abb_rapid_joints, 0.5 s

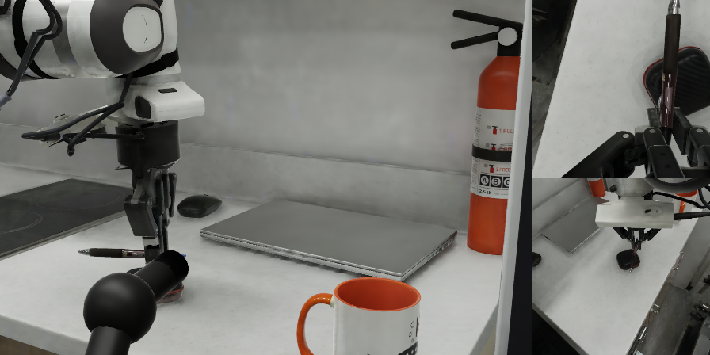R joints -2 -3 12 -140 -1 138 77, 481 79 76, 4 -1 -100, 92 40 3, 14. Camera -117 -449 350, 83 51 -23, 52 -85 0
MoveAbsJ [-2.0,-2.7,11.7,-139.6,-1.1,138.2,76.7], vmax, fine, tool0;
g_MoveTo 13.6;

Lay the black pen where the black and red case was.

MoveAbsJ [1.6,3.5,15.4,-130.1,-1.6,132.8,89.7], vmax, fine, tool0;
g_MoveTo 0.4;
